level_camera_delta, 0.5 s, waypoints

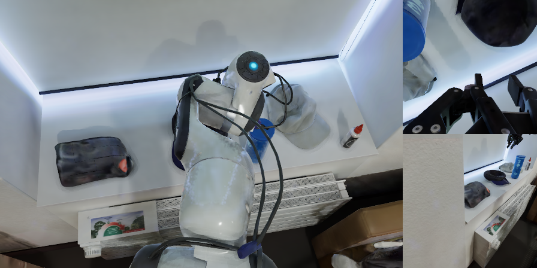R 88 870 569, -5 93 37, -93 -19 33, 37. Camera 1154, 0 89 46, 100 0 0

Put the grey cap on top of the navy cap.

R662554532488545507521
